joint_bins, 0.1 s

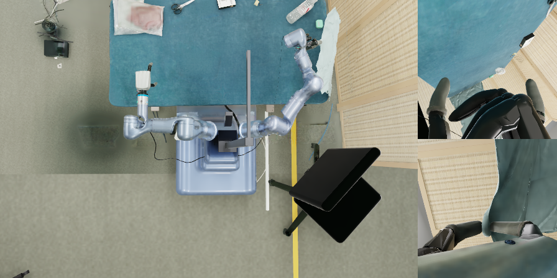R joints 76 -50 69 -61 75 112 90, 419 -446 458, 3 -100 2, 10 -2 -100, 8, tips 0 100 110, -14 113 139, -27 84 109, -35 83 78, -49 86 64. L joints -3 -61 -3 -94 89 88 -1, 320 411 205, 47 -67 -57, 85 18 50, 98, tips 30 66 140, 39 151 145, 49 71 98, 49 79 70, 61 81 55. Camera -123 196 1939, 4 -6 -100, -1 -100 6

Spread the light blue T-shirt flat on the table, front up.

140 121 130 135 129 132 136 0 128 128 128 128 128 128 128 128 128 128 128 128 128 128 128 128 128 128 128 128 128 128 255 128 128 128 128 128 128 128 128 128 128 128 128 128 128 128
